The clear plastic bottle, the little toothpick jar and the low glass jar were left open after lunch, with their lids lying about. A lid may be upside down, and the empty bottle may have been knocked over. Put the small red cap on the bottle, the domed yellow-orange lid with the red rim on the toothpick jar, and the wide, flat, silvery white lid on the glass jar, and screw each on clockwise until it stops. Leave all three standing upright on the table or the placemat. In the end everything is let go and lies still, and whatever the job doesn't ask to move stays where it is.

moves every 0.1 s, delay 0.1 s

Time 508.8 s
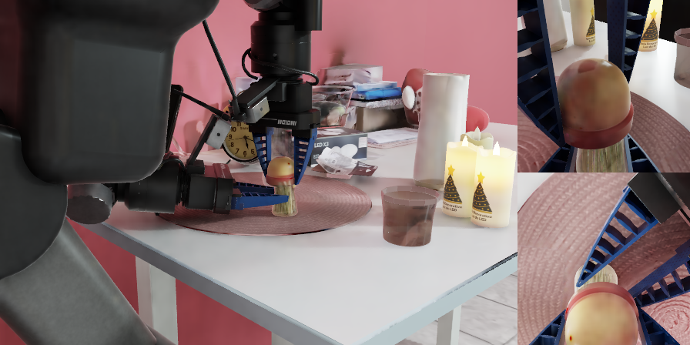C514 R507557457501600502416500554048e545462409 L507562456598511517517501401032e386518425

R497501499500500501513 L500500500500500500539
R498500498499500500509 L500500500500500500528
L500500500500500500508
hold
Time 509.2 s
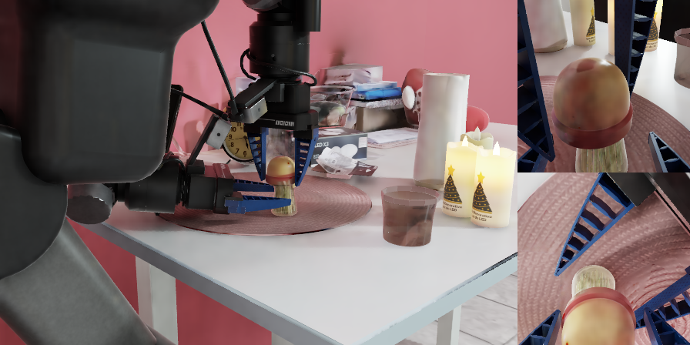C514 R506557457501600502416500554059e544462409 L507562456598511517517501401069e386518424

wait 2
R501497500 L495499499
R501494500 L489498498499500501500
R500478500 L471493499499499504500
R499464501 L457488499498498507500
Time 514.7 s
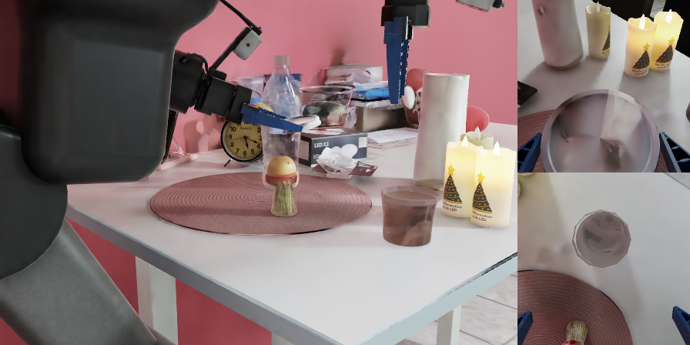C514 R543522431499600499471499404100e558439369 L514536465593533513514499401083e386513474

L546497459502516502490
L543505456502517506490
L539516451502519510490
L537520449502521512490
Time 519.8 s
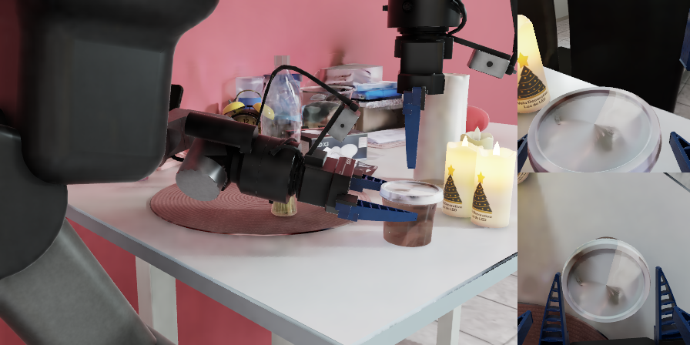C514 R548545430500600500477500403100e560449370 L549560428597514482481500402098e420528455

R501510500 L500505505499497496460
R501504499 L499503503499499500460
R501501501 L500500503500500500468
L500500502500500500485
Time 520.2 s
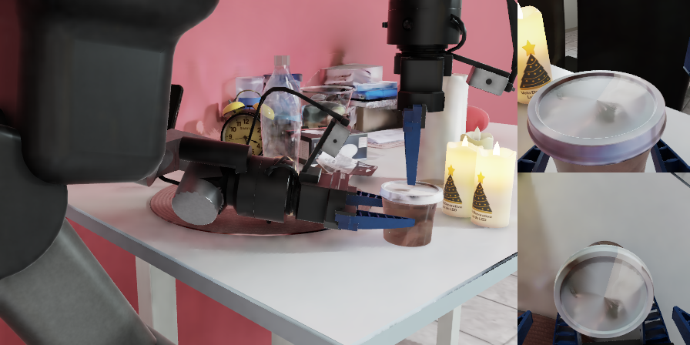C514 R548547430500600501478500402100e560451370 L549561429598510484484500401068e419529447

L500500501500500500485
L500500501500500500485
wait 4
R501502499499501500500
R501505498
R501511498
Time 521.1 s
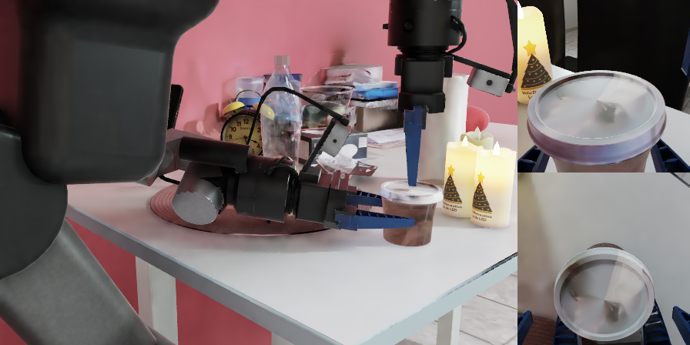C514 R549548430500600500478500403100e560452371 L549561429598510484483500401068e419529447

R500516499
R499514499
R499509499
R500504499500500501467
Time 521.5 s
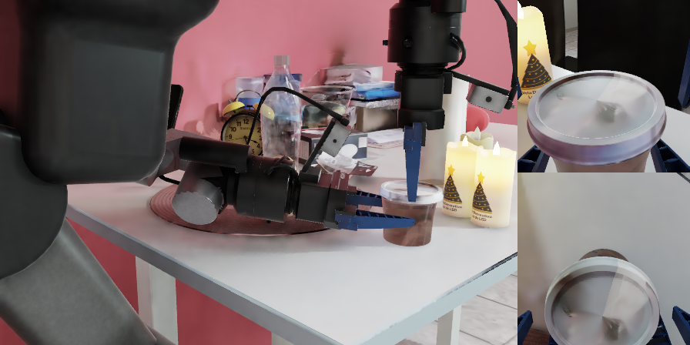C514 R549553429500600500478500403100e560454372 L549561429598510484483500401068e419529448

R500501499500500501468
R500500500500500500481
R500500500500500500488
R500500500500501500488
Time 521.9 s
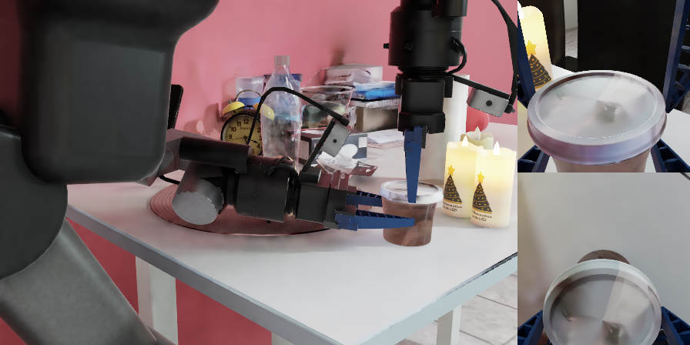C514 R549554429500600500478500402081e560454372 L549561429598510484483500401068e419529448

R500500499500501500488
hold
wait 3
R500500500499515500490
R500502500499529500490
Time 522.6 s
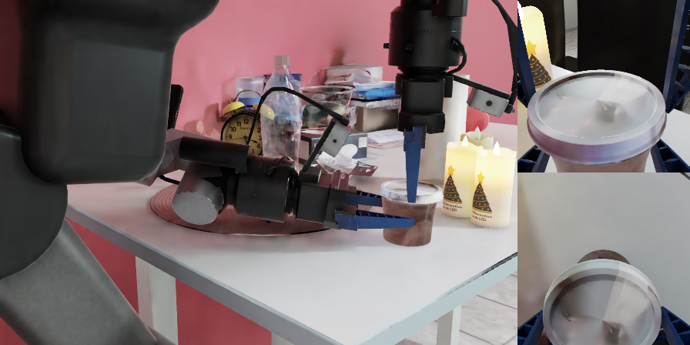C514 R549554429500600500472500404081e560454372 L549561429598510484483500401068e419529448

R500503500500532500490
R500504500500533500490
R500504499500533500490
R500504499500532500490e501510495
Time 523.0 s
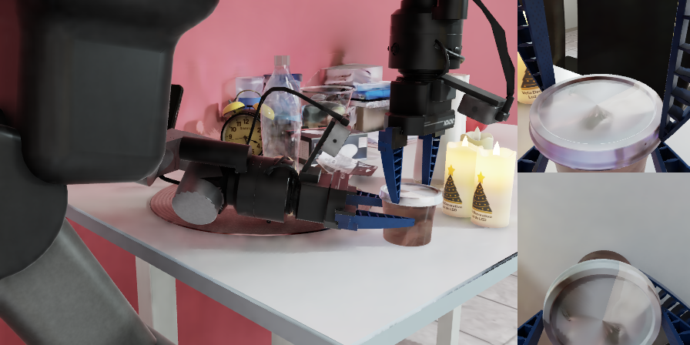C514 R549555429499600500430499429081e560455371 L549561429598510484483500401068e419529448

R500504499500532500490e501511495
R499504499500533500490
R500504499499533500490
R499503499499533500490
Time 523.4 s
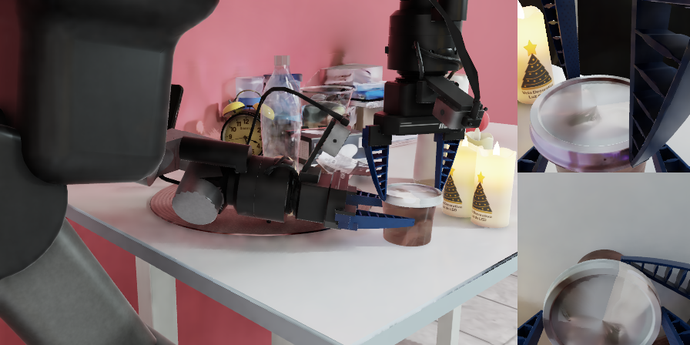C514 R549555430500600500402500479081e560457370 L549561429598510484484500401068e419529448

R499501499500533500490
R499501498500532500490
R499503499500532500490
R499504499500533500490e500509497
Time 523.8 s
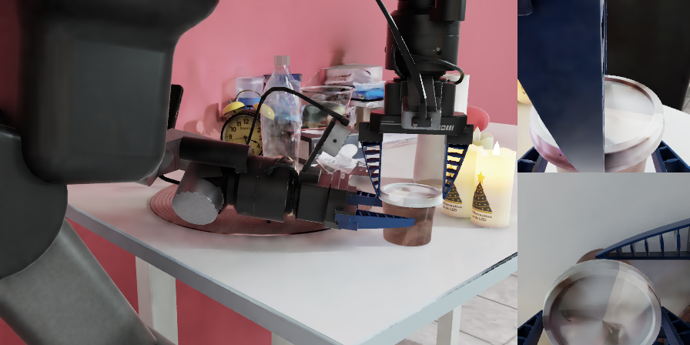C514 R549555430500600500403500524081e561458370 L549561429598510484484500401068e419529448

R499505498500533500490e500511498
R499505498500533501490
R499507498499540501490e500507501
R499506499499537500490
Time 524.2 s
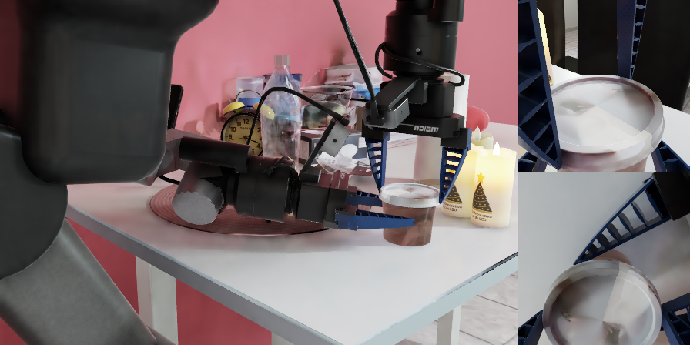C514 R549555429500600501426500567081e561459369 L549561429598510484483500401068e419529448

R500500500500500500490
R500500500500500500490
hold
hold
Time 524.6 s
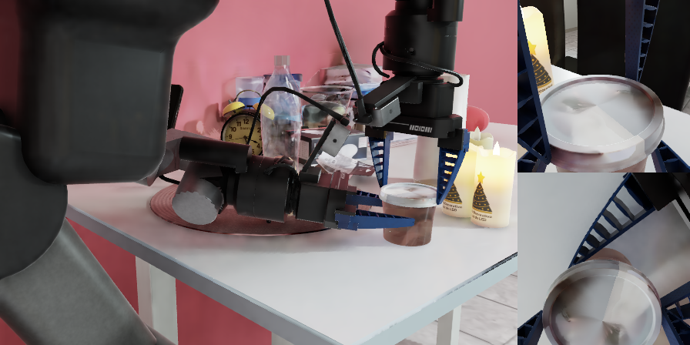C514 R549555429500600500431500572081e561460369 L549561429598510483483500401068e419529448

R500501500500501500490
R500502500
R500502500500505500490
R500501500500508500490
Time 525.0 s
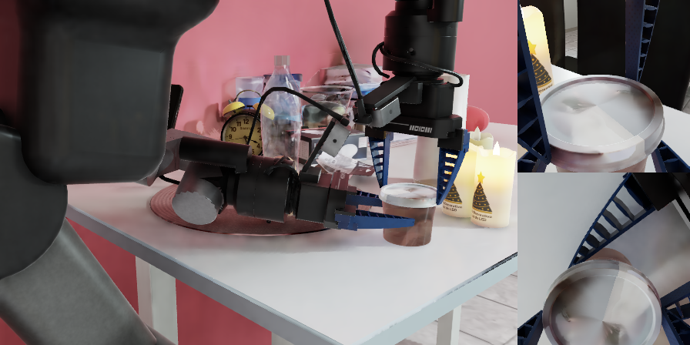C514 R549555429500600501432500573081e561460369 L549561429598510484483500401068e419529448

R500501500500508500490
R500501500500508500490
R500501500500506500490
L500499501500500500486
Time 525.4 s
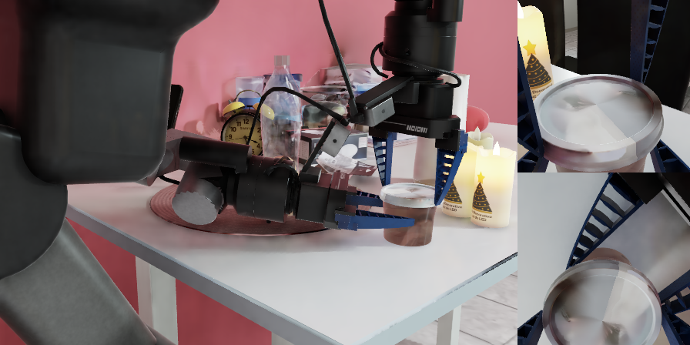C514 R550555429501600501440500580081e561460369 L549561429598510483483500401067e419529448

L500499501500500500486
L500500500500500500486
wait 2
R499501500500500500515 L500500500500499500535
R499501500500500500515 L500500500500500500535
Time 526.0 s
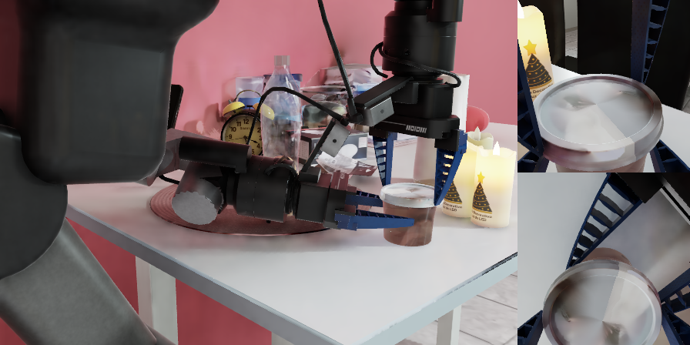C514 R550555429501600501441500581083e561460369 L549561429598511484484500401071e419529448

R499501500500500500510 L500500500500500500525
L500500500500500500506
hold
hold
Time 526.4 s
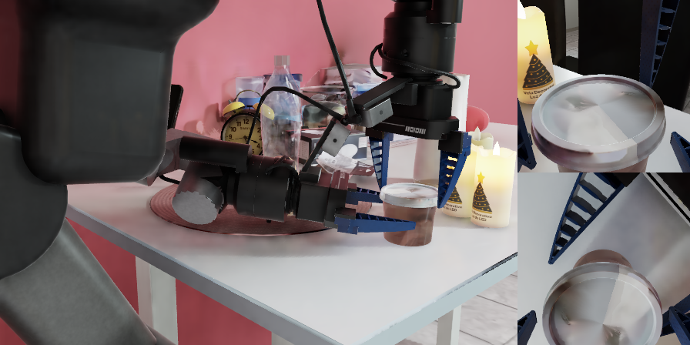C514 R549556429500600500442500581094e561460369 L549561430598511484484500401100e419529448

hold
R500495500
R500491500
R501469500 L494485501500500502500
R501449501 L487471502501500504500
R503448504 L482458501502501505500
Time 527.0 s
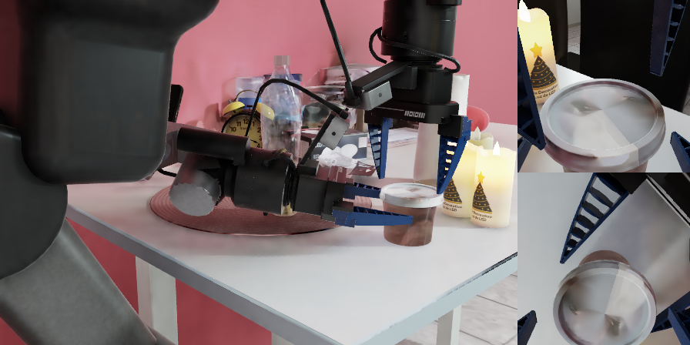C514 R549548428500600499442500581094e561457368 L547558430598513485485499401100e416528451

R503456504 L479453501501501506500
R502470502 L474459511500499505460
R502479502 L469470522500496504460
R501490500e497484501 L462486538499492504470
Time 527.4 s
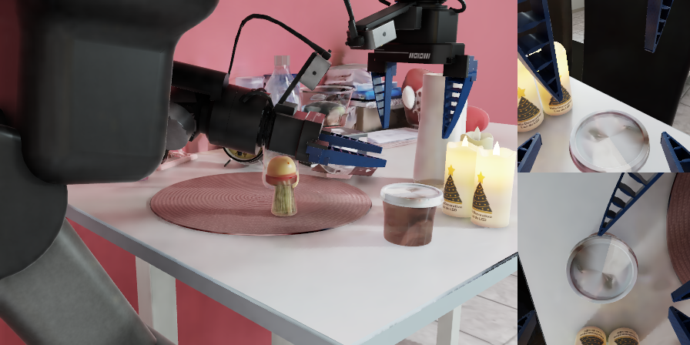C514 R549532429500600500441500581094e560448366 L536540436597522488488499401067e405524466

R501496501e497484502 L458495550498489503489e453482513
R502498500 L455501555498487503500e450478508
L456499553498487502500
L454501550497487503500
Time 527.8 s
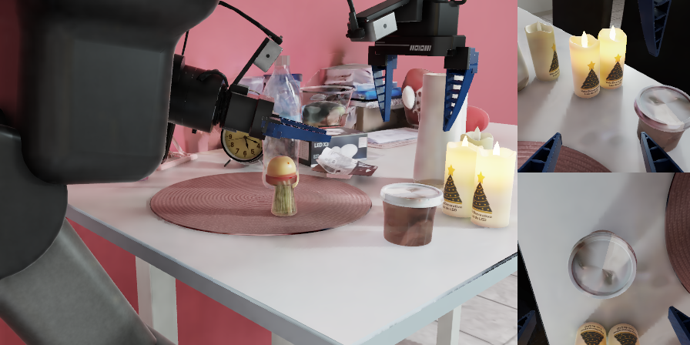C514 R549531429501600501441500581094e559445366 L520538454597525501503495400056e389517469

L452503550497486504500
Re498490502 L450506546497485506500
Re497489502 L448509543497484507500
R502499500 L445511538497483507500
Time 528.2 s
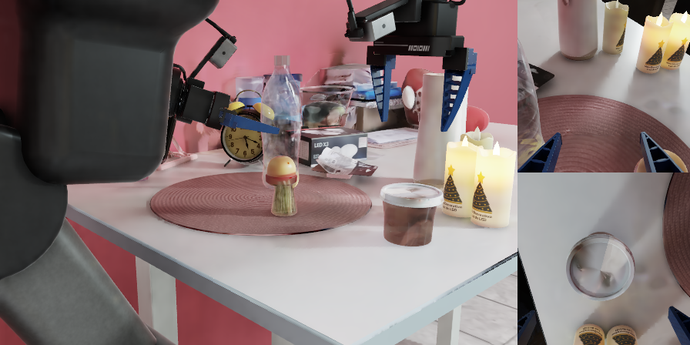C514 R549531429500600501441500581094e559443366 L500540473593532520524491403056e371506463

L443514536496482508500
L441517532496480509500e474471470
L439518529497478510500e480473468
Re498490502 L438519526497478510500
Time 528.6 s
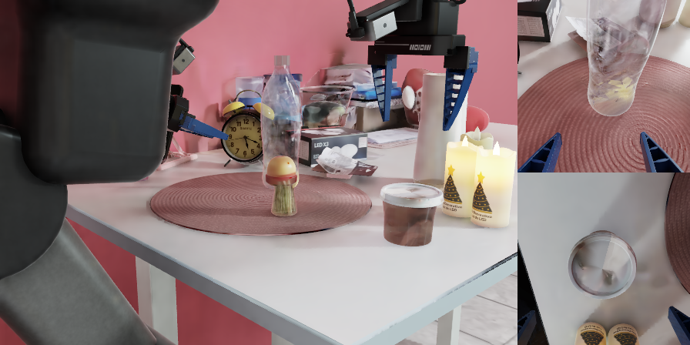C514 R549531429501600500441500581094e559442366 L476546488579544542551490415056e359495450

Re497490502 L438519526496477508500
L437520526497476508500
L437520526499476508500
L446517522500480506500
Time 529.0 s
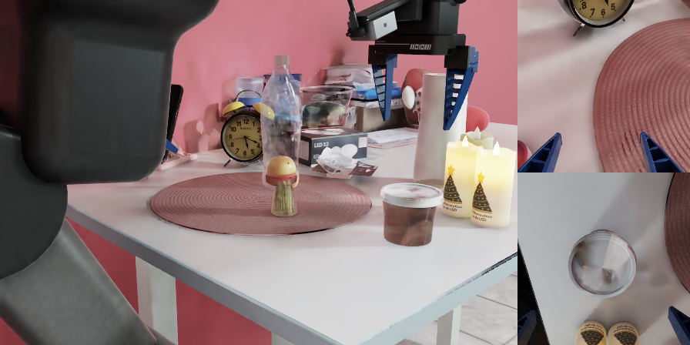C514 R549531429501600501441500581095e558440367 L451554499555554563577495437056e356488434

L454514518501483505500
L468510513501488503500
L479507509500492502500
Re498494502 L490503505500496501500
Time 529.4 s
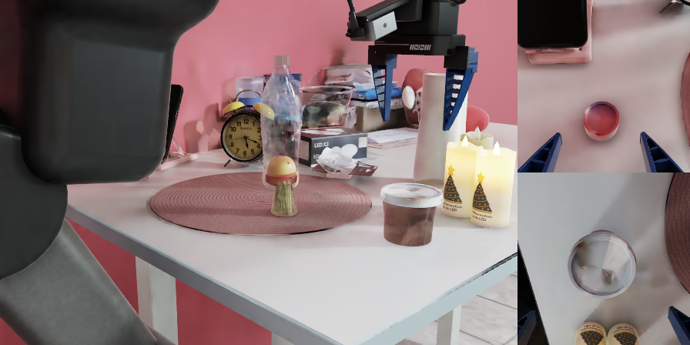C514 R549531429501600501441500581095e558440367 L434559505537557574589500455056e358488424

Re498494502 L497501502
hold
hold
hold
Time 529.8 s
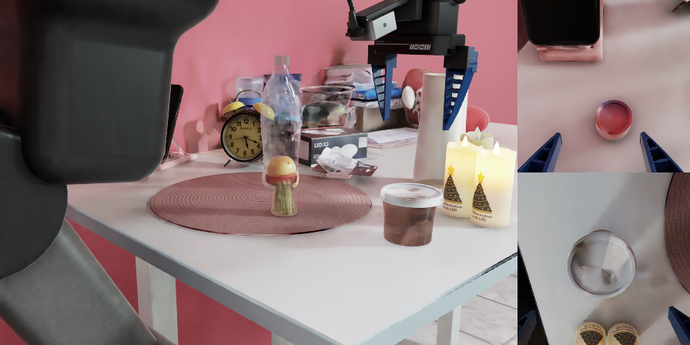C514 R549531429501600501441500581095e558439367 L433559506535557574590500457056e359490424

L506508506
L513515512
L516518513
L513519512
L508514508
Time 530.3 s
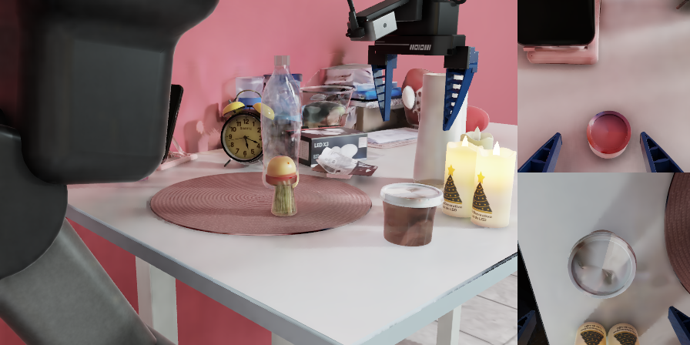C514 R549531429501600501441500581095e558438367 L437566511535557575591501458056e361496428

L505508504
L503504501500501499460
L502502500500501499460
L501500500500500500474
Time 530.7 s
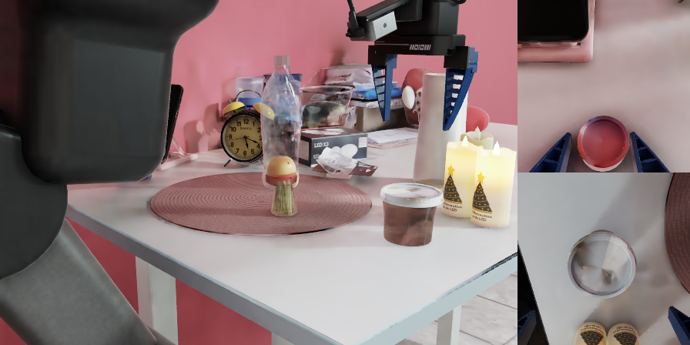C514 R549531429501600501441500581095e558438367 L438569512536557574590500457032e363499430

L500500501500500501485
L500500500500500500485
L501500499500500500485
hold
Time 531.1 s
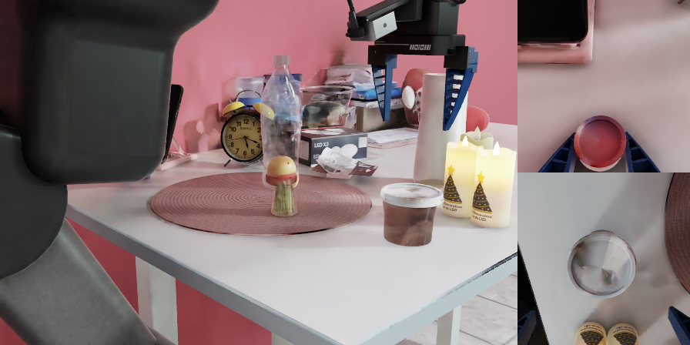C514 R549531429501600501441500581095e558438367 L438568512535557574590500457032e363499430

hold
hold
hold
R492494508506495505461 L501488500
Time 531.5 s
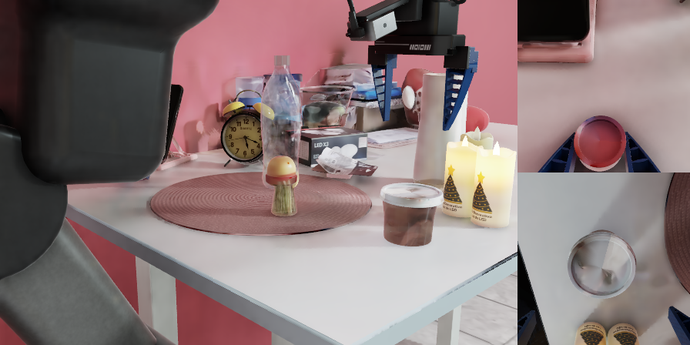C514 R549531429501600501441500581095e558438367 L438568512535557574590500457032e362499430

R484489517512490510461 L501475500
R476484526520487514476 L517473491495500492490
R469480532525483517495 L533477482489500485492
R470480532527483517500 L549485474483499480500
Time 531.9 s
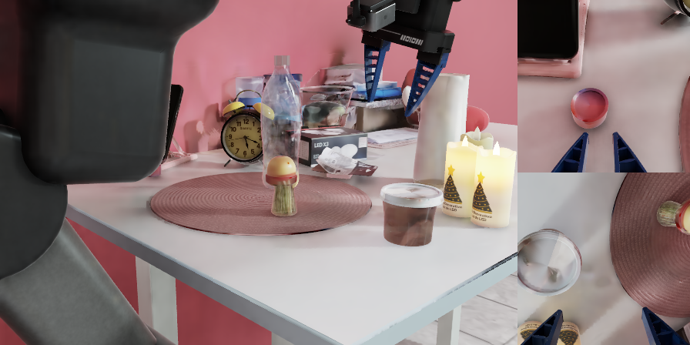C514 R540525439482596522430472565057e558440360 L443560509539558571590491458017e360497432

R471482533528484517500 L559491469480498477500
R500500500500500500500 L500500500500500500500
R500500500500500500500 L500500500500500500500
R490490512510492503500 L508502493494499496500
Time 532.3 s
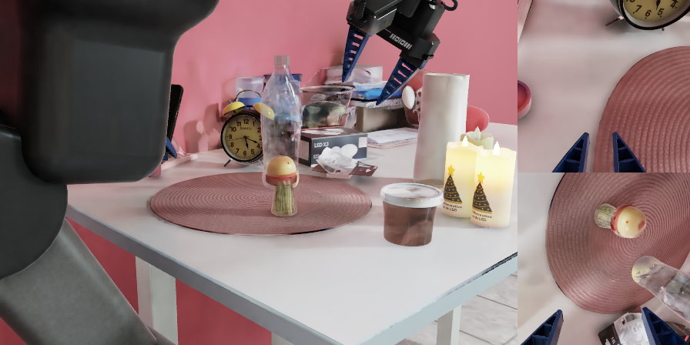C514 R532519447463585539425448542057e559444355 L454559503548562563588470463017e362499435

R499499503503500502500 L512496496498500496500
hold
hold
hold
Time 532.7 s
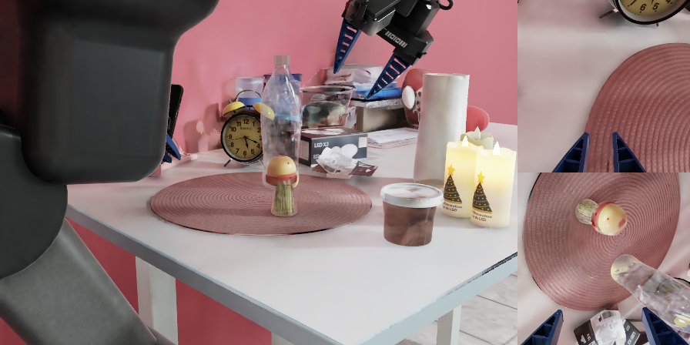C514 R531519448462583541426446541057e559445355 L457558501550561561587466463017e362500435

hold
L488502510506497507539
L477503520512494514539
L471503521513492515525
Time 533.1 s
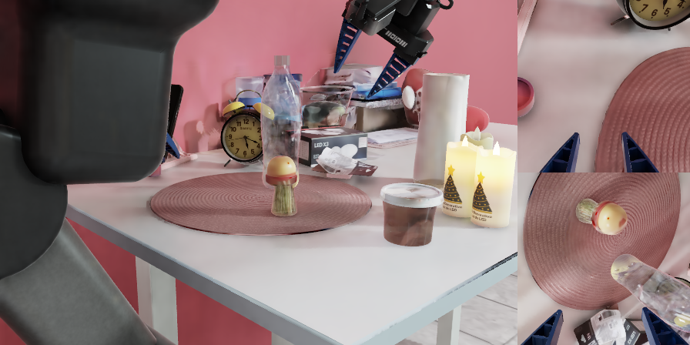C514 R531519448462583541426446541057e559444355 L454558505543560567590475464040e363501433

L467501521512492515506
L473502514508495512500
L482501509505497507500
L491500505502498503500
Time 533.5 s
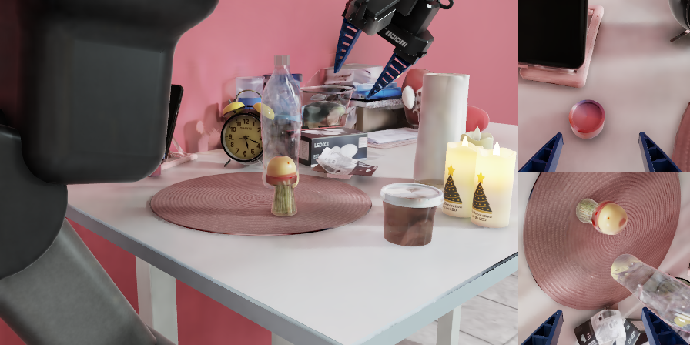C514 R531519448462583541426446541057e559444355 L443558512526556579595497470055e367504428

L496501501
hold
hold
L501508510
L502516520500500501500
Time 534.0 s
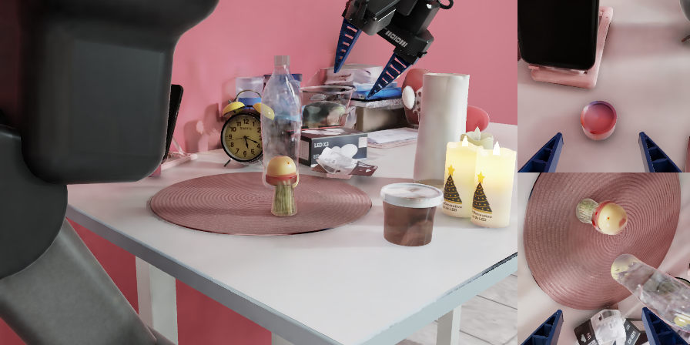C514 R531519448462583541426446541057e559444355 L441560514524556579596499471055e368505429

L504518522
L505518519
L503514513
L502508508
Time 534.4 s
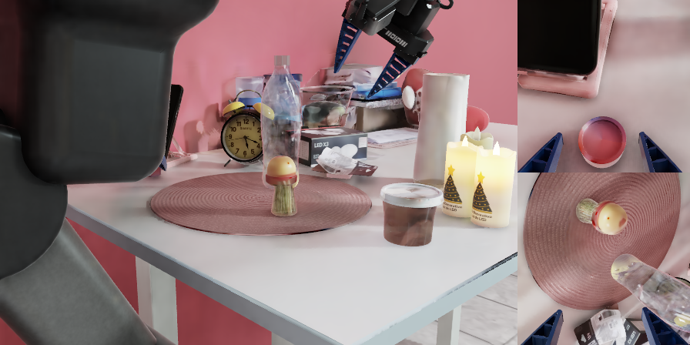C514 R531519448462583541426446541057e559444355 L443567520524556579596500471055e370509434

L501504504501500500461
L500501501500500500461
L500500500500500500475
L500500501500500500485
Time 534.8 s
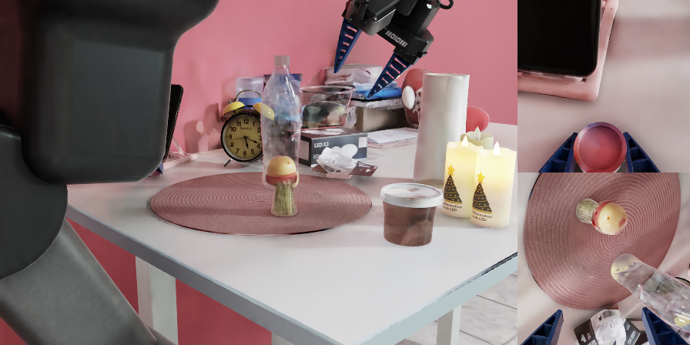C514 R531519448462583541426446541057e559445355 L443568522524556580596500471032e371510435

L500500501500500500485
L500500500500500500485
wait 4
R490497504503497505500 L500487500
R480494508507494509500 L500475500
R469493514512491513500 L517474490493500489490
R461493518515489517500 L532479478485499478490
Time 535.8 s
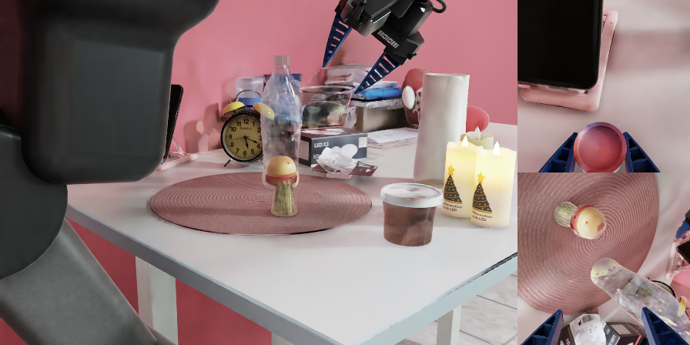C514 R525517451452576544429437530057e559448355 L444562521525557578596497471032e370509436

R465500517513490516500 L546486469478498471490
R473506516511492514500 L554494463472497467490
R481506513508495510500e500535511 L556493462469496468490
R488505508504497507500e499527507 L553491463467496470490
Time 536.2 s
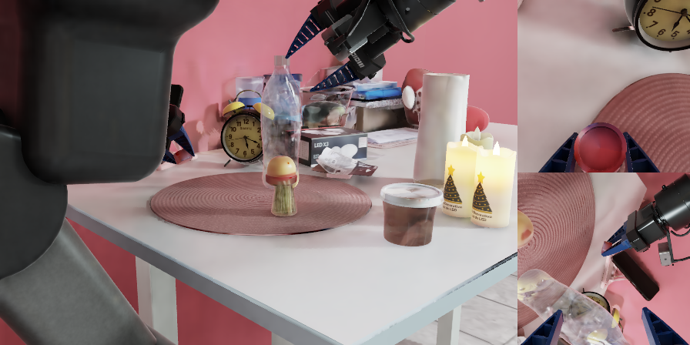C514 R512516458432555549441420507057e560460359 L464559506550566557584448487032e369509440

R494502504502498504500 L550483463464496473490e503504529
R498501501 L545480463461496476490e504502532
L541470463460497479490
L535466462458497482490
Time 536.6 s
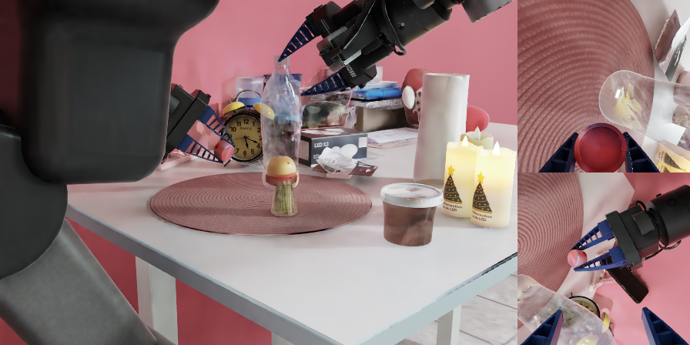C514 R510517459428550549444417504057e560466361 L485552489573564523557424531032e372511449

L531459463457498486490
L528456463455499489490
L524459469462500492490e515504527
L520466474468501495490e515504523
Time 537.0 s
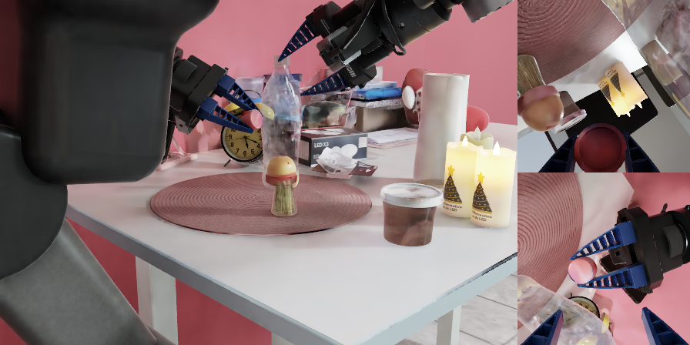C514 R510517459428550548444417504057e560466361 L499533471586548483541456580032e377514460

L513478481478502498490
L509485488486502499490
L505493494493501500490
L502498499
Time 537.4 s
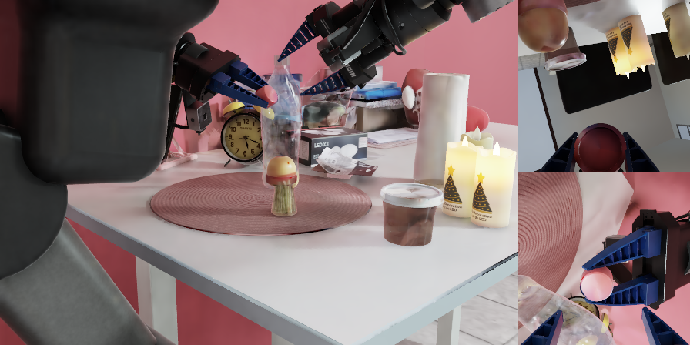C514 R510517459428550548445417504057e560466361 L502526466586542471542475587032e381515465

hold
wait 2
R492508508
R484517515
R480518515501500500500
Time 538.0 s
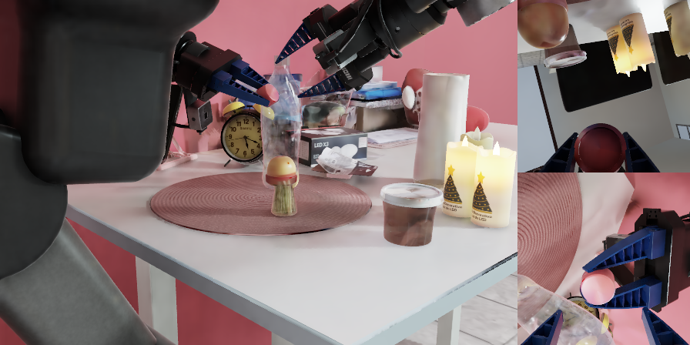C514 R507520463428550549445417503057e560468363 L503526465586541470542476587032e382515465

R481515513
R485511508
R489507505
R496504502499500499460
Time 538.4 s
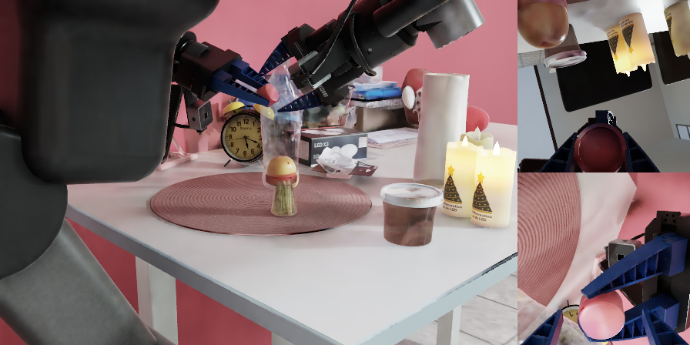C514 R501525466428549549445417503057e559471368 L503526465586541470542476587032e382515465

R499501500500500499460
R500500500500500499474e499504499
R500500500500499500485
R500500500500499500485
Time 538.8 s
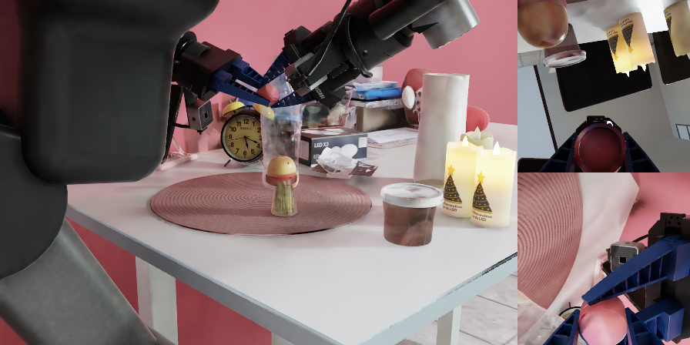C514 R501525467428550549444417503032e559472369 L503526465586541470542476587032e382515465

R500500500500500500485
hold
hold
hold
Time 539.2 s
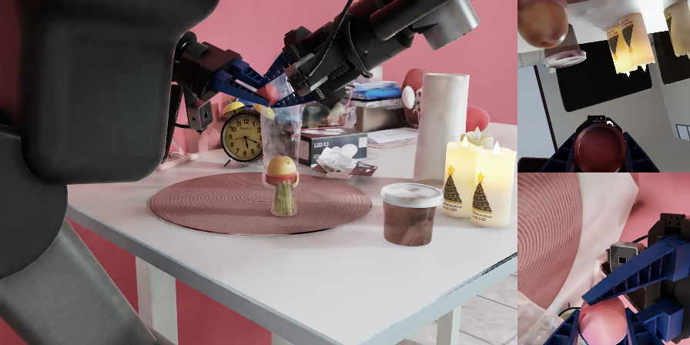C514 R501525467428550549444417503032e559472369 L503526465586541470542476587032e382515465

hold
L500500500500500500525
L500500500500500500525
L500500500500500500518
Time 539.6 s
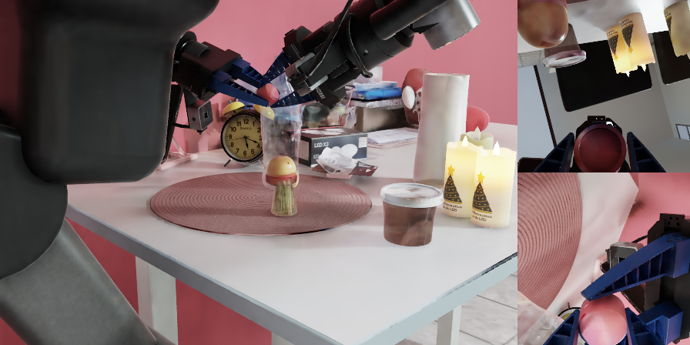C514 R501525467428550549444417503032e559473369 L503526465586541470542476587045e382515465

hold
hold
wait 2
L495498501
L491495503
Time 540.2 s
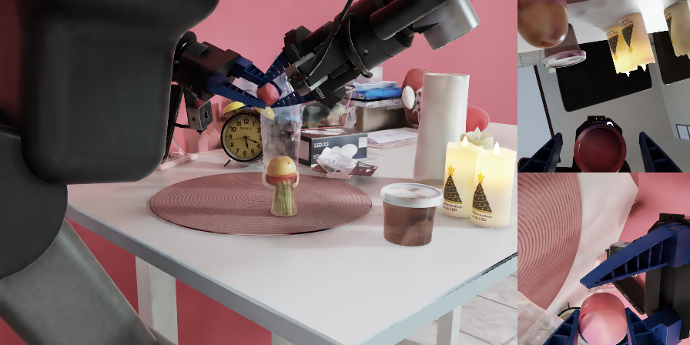C514 R500525467428550549444417503032e559472368 L502526465586541470542476588055e381515465

R513491496498500495490 L483500507512503496540
R526483492496500490490 L477505510522505492540
R533477504492499475490 L481518510532506491531
R532477515486498464490 L488526508541508489512
